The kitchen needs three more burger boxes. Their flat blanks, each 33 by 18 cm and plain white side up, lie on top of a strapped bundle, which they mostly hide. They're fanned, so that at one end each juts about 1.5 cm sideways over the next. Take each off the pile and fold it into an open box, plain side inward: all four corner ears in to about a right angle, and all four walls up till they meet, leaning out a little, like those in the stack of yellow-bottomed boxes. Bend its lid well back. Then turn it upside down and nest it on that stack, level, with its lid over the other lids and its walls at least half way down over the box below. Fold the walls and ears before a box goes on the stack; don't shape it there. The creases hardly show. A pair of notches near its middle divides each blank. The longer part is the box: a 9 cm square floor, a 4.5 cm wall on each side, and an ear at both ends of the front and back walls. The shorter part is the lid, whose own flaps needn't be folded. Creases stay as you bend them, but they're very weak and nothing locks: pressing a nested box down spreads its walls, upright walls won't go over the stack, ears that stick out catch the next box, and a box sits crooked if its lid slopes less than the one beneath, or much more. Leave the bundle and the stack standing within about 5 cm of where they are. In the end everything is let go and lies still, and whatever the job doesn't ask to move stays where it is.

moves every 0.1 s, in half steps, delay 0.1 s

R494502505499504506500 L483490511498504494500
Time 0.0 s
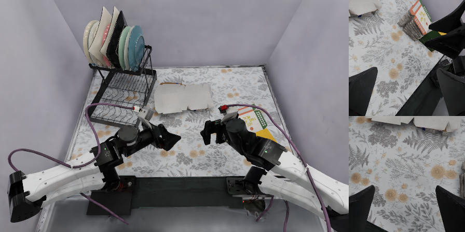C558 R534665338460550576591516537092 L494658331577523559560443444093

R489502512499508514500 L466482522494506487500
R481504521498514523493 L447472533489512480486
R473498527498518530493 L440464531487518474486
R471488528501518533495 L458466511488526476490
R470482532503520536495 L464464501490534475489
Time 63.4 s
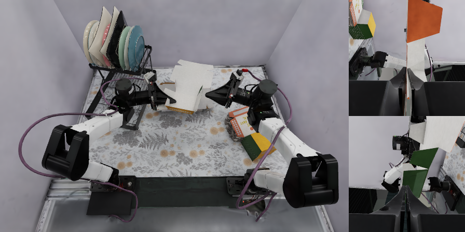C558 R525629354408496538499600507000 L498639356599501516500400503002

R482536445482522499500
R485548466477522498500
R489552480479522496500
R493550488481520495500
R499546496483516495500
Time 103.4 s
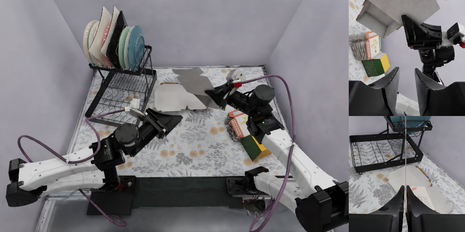C558 R526630363419499559557476579002 L501629333564505577524404487026

R517522512626514398500 L500480538500434526507
R517526512596512422500 L491494530499448521500
R515514509576510438500 L485496525499454518507
R515508506560508454500 L482500522500460516506
R511504501552506463500 L493500516499466514500
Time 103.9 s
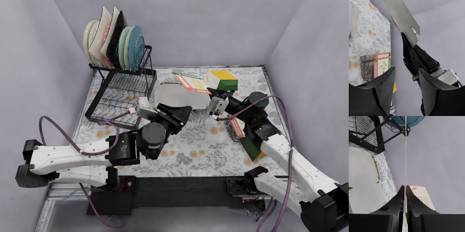C558 R527631364421501561531415542002 L506623337538510592538408495039

R509506498544504469500 L494504512499470514500
R506506498534504478500 L490510510497476513500
R505506496529504482500 L489510509499478511500
R505504496526504484500 L491508508499480511500
R505508496526504484500 L495506507499480511500
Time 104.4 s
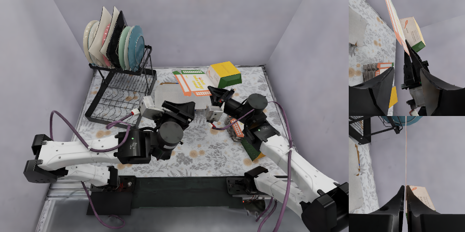C558 R527630364421501562517404523002 L508620338525512596543410500041

R507508497523504487500 L497508505499482511500
R506508495517502489500 L491514505499486508500
R506508495512502493500 L485518504499488508500
R505508496507502497500 L484518505501492507500
R505508496506502498500 L488514504499494506500
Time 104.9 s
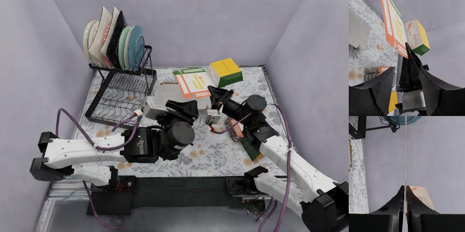C558 R527630365422501562510402514002 L509619339519513597545411503041

R505508496 L490514503499494506500
R505508496 L490514503499496506500
R503504497 L494512502
L497506503
L498506501
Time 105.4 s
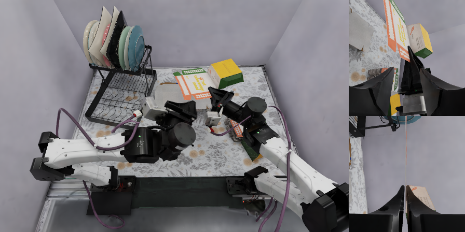C558 R528631364422500563509401512002 L507620339516513598547412504041

L498504501
L500504500
L500504500
L500504500
hold
L500504500
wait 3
L503510503498502491500
L507514505496506483500
L512520508490512469500
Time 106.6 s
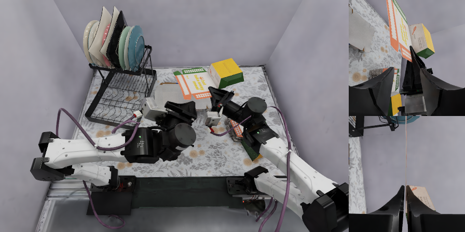C558 R528631364422499563510401511002 L507622339516514598548412504041

L516508510488518453500
L520498512486522442500
L525494508487524436500
L533492509487526439500
L538488513488524440500
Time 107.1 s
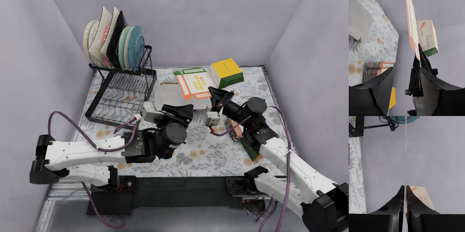C558 R528631364422499563510401511002 L508630342524517595532406509041

L540480527492520452500
L542476536495516463500
L545474549497514471500
L548482556499512480500
L541478538502512483500
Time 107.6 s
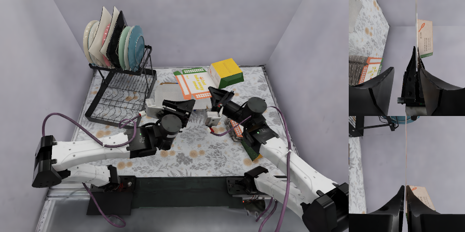C558 R528631364423500563510401511002 L511633349531518593517402513041

L539466535503512482494
R492498493 L536454535505510483494
R495498497 L536450538506510482494
R497496497 L534450532507510484500
R497498497 L530450527507510484495
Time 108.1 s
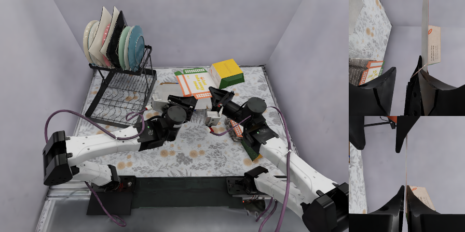C558 R528631364423500564510401512002 L515638357533521592517403516035

L526444523509508485500
L526440523509508482500
L525438521509506482500
L523436522511506481500
L520434522511504481500
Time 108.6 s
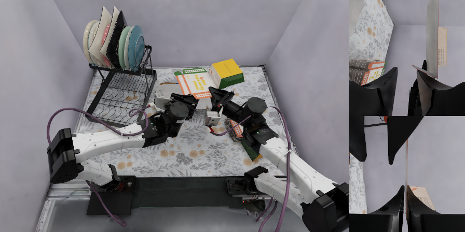C558 R528631364423500564510401511002 L518640360534522591518403517030

L518432522511504481494
L515432521512504480494
R497498497 L514432520512504480489
R497498497 L511436520511502481489
R497500497 L509438518511502481489
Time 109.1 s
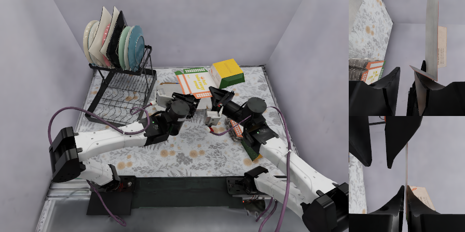C558 R528631365423500564510401511002 L519639361536522591517403516020

R497498497 L508442517510500484491
R497498497 L508446517509500485493
R497498497 L505448516509500485494
R497498497 L504454515508500488495
R497498497 L502458512508500488500
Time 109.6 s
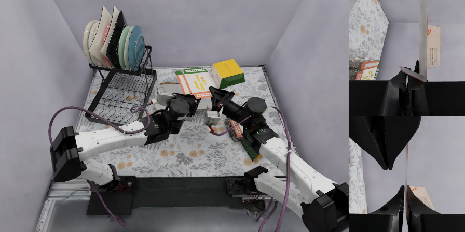C558 R529631365423500564510401511002 L520637362537520591515402515001

R495500497 L502462509507500489500
R495502497 L502466506506498488500
R495504497 L501470504504498489500
R495508497 L500474503504498489504
R495512497 L500478503502498490500
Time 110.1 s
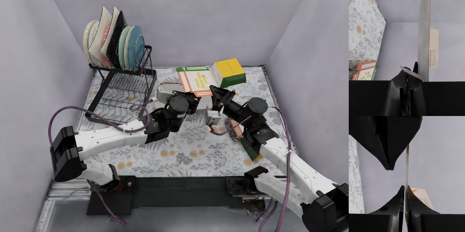C558 R529629365424497565511401509002 L521634363538518591515402513000

R493512498 L498480504504498492500
R493512498495496497500 L498482501502498493500
R493514498495496497500 L497484503502498493500
R493518498495496497500 L497488503
R493520498493496495500 L497490503
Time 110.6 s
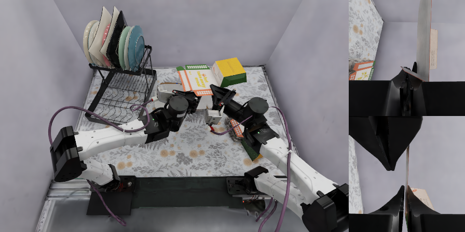C558 R529628365424496565512401508002 L521633363538516591513402512000

R493522498493496495500 L497494503
R493524498493496495500 L496496501
R493524498493496495500 L496496501
R493524498493496495500 L497496500
R493526498492496493500 L497498500
R493526498491496495500 L497498500
R493526498491496495500
R493526498491496495500
R493526498492496493500
R493526498492496493500
R493526498491496495500
R493526498491496495500
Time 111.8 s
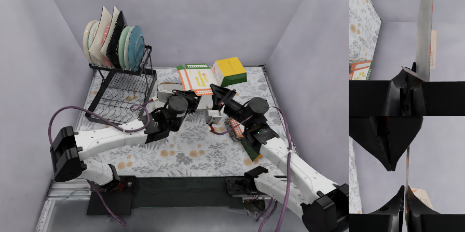C558 R529627365424495565513401507002 L521632363538516591511401512000

R493526498492496496500
R493524498493496495500 L496506498
R493524498493496495500 L495512497
R493524498493496495500 L494522492
R493524498493496495500 L493534488
R493524498493496495500 L489542480
R493524498493496495500 L487550474
R496518498 L481546461498500504514
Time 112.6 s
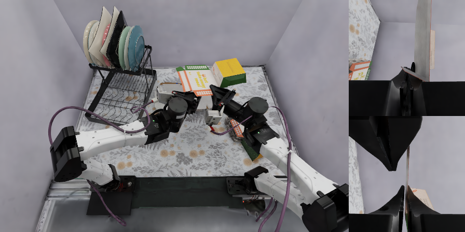C558 R529629364423497564511401510002 L521633363538514592508401511000

R498510501 L477544449498502507506
R504506505 L474538433498504510505
R510506510500508500500 L473528429496504508500
R517504517500514500500 L481536438496506511500
R521504519500516500500 L486542442496506514505
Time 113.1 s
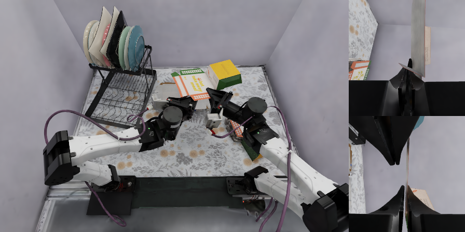C558 R525630362418499558509401511002 L516632357535511593504401510002

R521506519498516501500 L493550444493508516505
R519508518497514500500 L496554444494510518505
R515506516498512501500 L499556444492512519500
R513504513498510501500 L501558450492514519500
R510504510498508501500 L502558452492514519500
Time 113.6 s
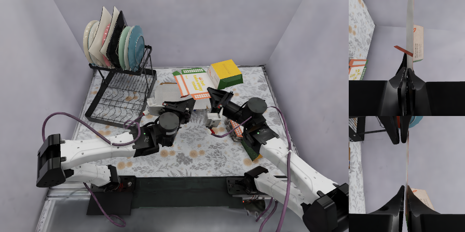C558 R527630363420499560510401511002 L513630352532509594501400509003

R508500507 L503560453494514521500
R504500505 L504560451494514521500
L505562449492516522500
R496466495509498505500 L512586454490516532500
R497448493516496507500 L521604462489518540500
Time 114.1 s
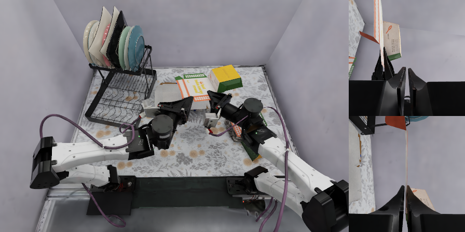C558 R528637365423506563507402518002 L509623349531504595491401507004

R498450494516496507500 L524612466490518544500
R498450494515498506500 L525614467490518544500
R498454494513498507500 L525614467490518544500
R496464495511498504500 L525614467490520544500
R499472498508498504500 L523608471490518544500
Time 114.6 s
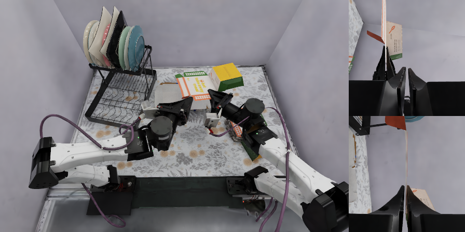C558 R528634364423502563509401514002 L510624348532504595491401507004

R498484501 L516592482491514540500
R498494501 L510568490492508532500
R497502500 L505550493495504525500
R497506500 L500532497495502517500
R497508500 L497518500498500510500
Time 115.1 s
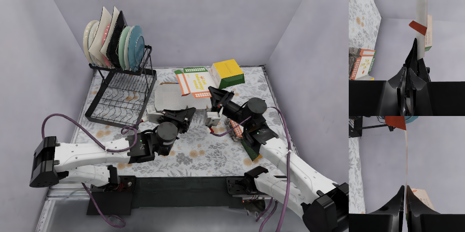C558 R528630364422498563510401510002 L513635345537513592507401511004

R498508501 L496508501
R498508501 L497500503
R500508500 L497496503
R501506502 L497494503
R500506500 L497494503
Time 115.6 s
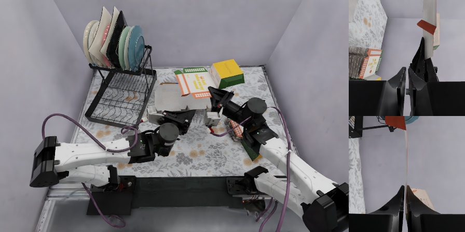C558 R527630364422499562510401510002 L512638344537516591512401512004

R501506502 L497494503
R501506502 L497494503
R501506502 L497494503
R501506502 L497494503
R501504502 L498494501
R500504500 L498494501
R500504500 L498494501
L498494501
L498494501
L500494500
L500496500
L500496500
L500496500
L491494502501508494500
L483494504502518490500
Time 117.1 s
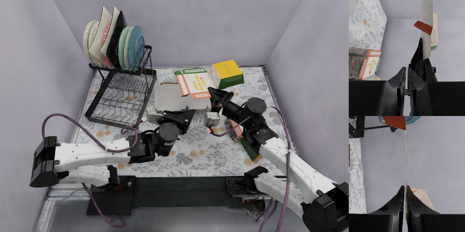C558 R527631364422499562510401511002 L512637344537515592511401512004

L470492504501532486500
L463488505503544482500
L467482501504556479496
L475484492505564481500
L489486493505570483500
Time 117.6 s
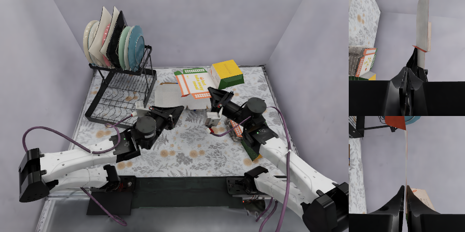C558 R527631364422499562510401511002 L501637349549511587501401511000

L502488490506576485500
L510488497507580489500
L517486496507580492504
L526486484506570495500
L526474479511564494500
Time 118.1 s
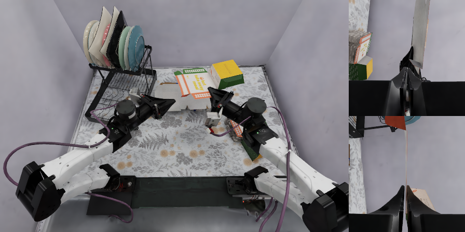C558 R527631364422499562510401511002 L495639357572508569497401515000

L522452480515558490500
L514442489518550488500
L506448498518542491500
L508456491515534493500
L508458491515532493500
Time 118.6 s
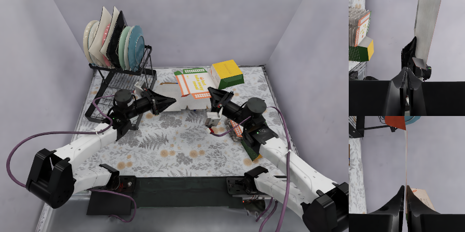C558 R527631364422499562510401511002 L496638358587507549498401517000

L505460496515530493500
L503464503513530494500
L501468504512526496500
L503468497512520496500
L504468492512516496500
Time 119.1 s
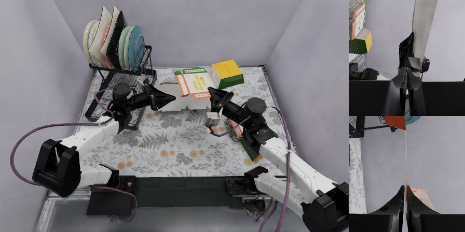C558 R527631364422499562510401511002 L497637359592504539498401516000

L502470490512512496500
L502472496510510497500
L502474499510508497500
L502474499510506497500
L502478499509506498500
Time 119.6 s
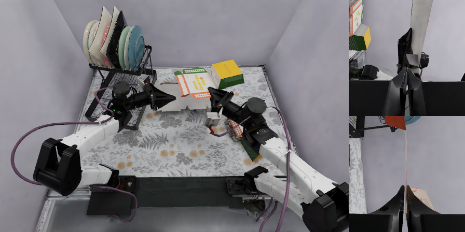C558 R527631364422499562510401511002 L497635358594503535498401514000

L502488499506504498500
L500496500
hold
hold
hold
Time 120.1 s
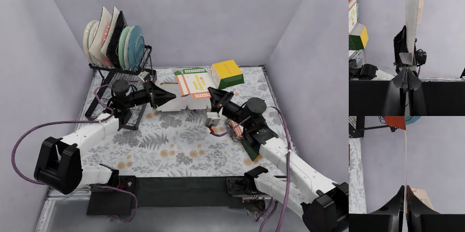C558 R527631364422499562510401511002 L497633358594500533496401510000

hold
L509502505
L520504509
L530504512
L538500513
L539496507
L538492505
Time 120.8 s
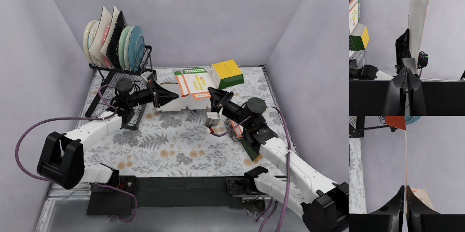C558 R527631364422499562510401511002 L500634360595501532497401512000

L529488497
L524484488
L516488482
L509492480
L507492477
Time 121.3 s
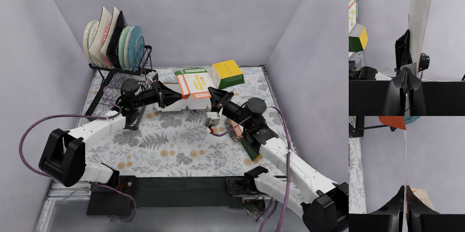C558 R527631364422499563510401511002 L505634359595501532497401512000

L506496472
L506500467
L507504464
L506506467
L505506471
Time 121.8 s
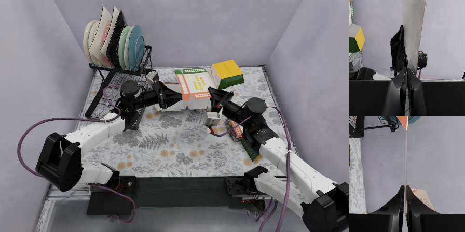C558 R527631364422499562510401511002 L506631356594498533495400508000

L504508476494498505500
L503512482492498506500
L503512485492496506500
L503510487494496505500
L501508489494496505500
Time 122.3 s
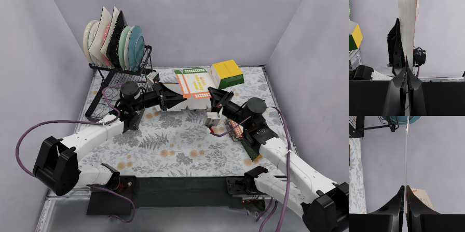C558 R527631364422499562510401511002 L507629353595498532495400508000

L501506489495498504500
L501506492495498504500
L501506492495498504500
L502506493
L502504493
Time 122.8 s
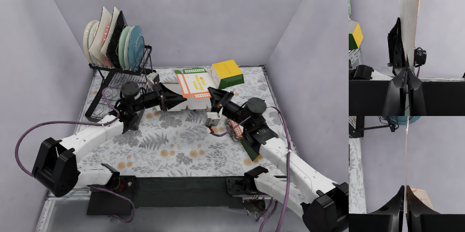C558 R527631364422499562510401511002 L507629352595499533496400509000

L501504492
L499502493
L499502496
L500504500
L501508502
